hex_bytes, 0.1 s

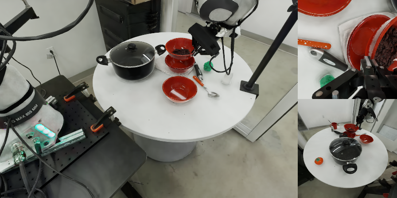R 205 423 651, -28 89 36, -62 -45 65, 3. Camera 574, -2 76 66, 100 3 0

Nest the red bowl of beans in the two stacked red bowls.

7EE7F9810800800800FFF
